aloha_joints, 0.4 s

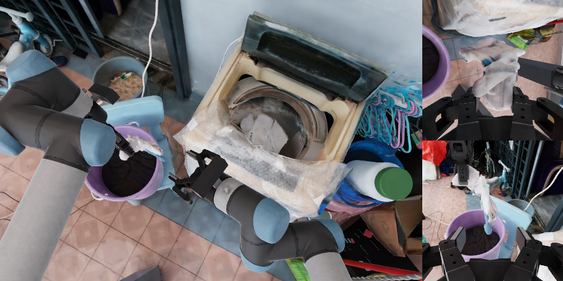R joints -147 -86 115 -170 -51 -27, 474 132 982, 38 78 -50, 89 -45 -1, 66. L joints -212 -84 84 -79 -117 22, 492 295 985, -21 -44 -87, -35 -80 49, 36. Camera 326 27 1666, 32 6 -95, 18 -98 0
[-3.694, -1.463, 1.469, -1.378, -2.049, 0.378, 0.42, -2.559, -1.493, 2.008, -2.962, -0.890, -0.474, 0.78]

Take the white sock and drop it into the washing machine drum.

[-3.699, -1.461, 1.453, -1.358, -2.058, 0.415, 0.01, -2.547, -1.479, 1.992, -2.958, -0.896, -0.475, 0.78]
